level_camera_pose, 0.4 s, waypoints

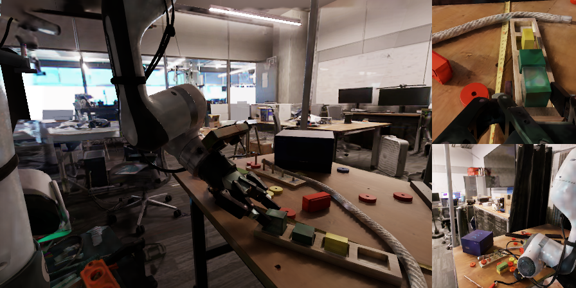R 100 220 381, 73 49 -48, -56 2 -83, 43. Camera 255, -1 20 98, 100 3 0
R525555345573549452444502417043

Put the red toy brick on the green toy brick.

R528527347550580467433511427043
